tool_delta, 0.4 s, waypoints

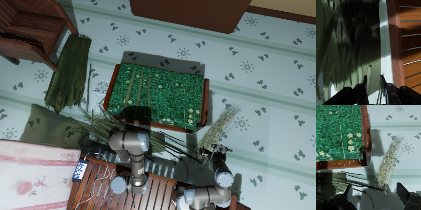R 329 1071 56, 10 89 45, 97 1 -24, 88. L -116 1604 180, 6 94 33, 28 -33 90, 30. Camera 1696, 0 95 31, 100 0 0

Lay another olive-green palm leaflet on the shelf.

L520594369484503524501
